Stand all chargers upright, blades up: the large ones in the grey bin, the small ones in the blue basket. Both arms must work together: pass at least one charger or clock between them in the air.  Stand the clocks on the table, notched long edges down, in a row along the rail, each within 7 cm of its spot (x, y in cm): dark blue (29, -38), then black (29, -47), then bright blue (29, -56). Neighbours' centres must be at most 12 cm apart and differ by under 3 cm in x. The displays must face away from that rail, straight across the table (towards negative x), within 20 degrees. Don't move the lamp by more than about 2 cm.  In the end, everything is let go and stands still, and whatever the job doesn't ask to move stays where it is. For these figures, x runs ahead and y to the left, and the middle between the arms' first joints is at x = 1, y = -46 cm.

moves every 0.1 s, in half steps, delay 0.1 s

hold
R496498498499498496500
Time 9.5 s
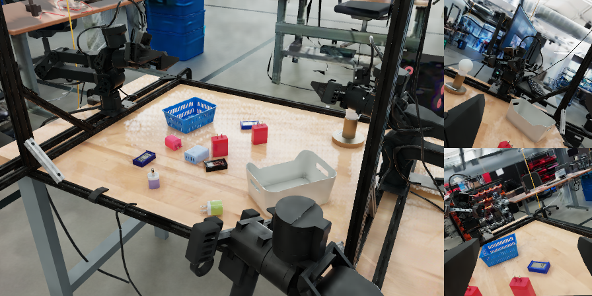C530 R567608517436497577572532561080 L463601553588481456453454425080

R493494498499496488500
R488490497500494483500
R483486498499492478500
R478486497498490474500
R475484496497488470500
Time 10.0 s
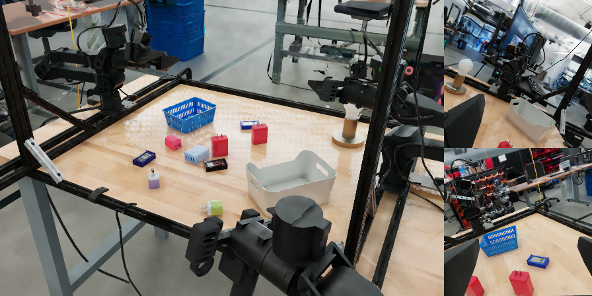C530 R564606516433506574573524564080 L463601553588481456453454425080

R469484498498486467500
R463484500498484464500
R456486501499480461500
R450486503499478461500
R445492506497476460500
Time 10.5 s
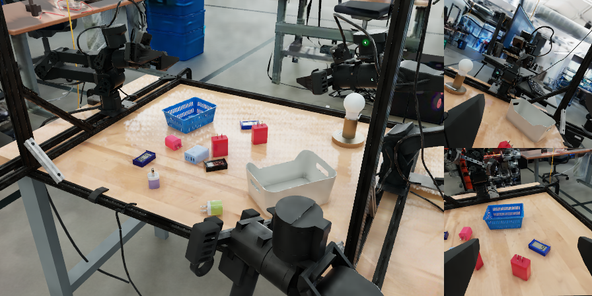C530 R555602516428529563567503574080 L463601553588481456453454425080

R439498508496474458500
R433502507496472458500
R429510508497470460500
R426516508496466461500
R423524510494466462500
